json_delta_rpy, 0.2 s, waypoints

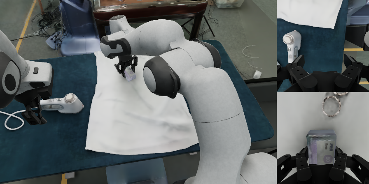R 665 -66 27, -20 -8 -98, 38 -93 0, 52. L 330 253 307, -1 0 -100, -100 -1 1, 85. Camera 5 -5 833, 54 -10 -84, -18 -98 0

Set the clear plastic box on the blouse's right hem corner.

{"right": {"position": {"x": 0.1, "y": 0.0, "z": 6.6}, "rotation": {"roll": 0.0, "pitch": -0.1, "yaw": 0.0}, "grip": 0.14}}
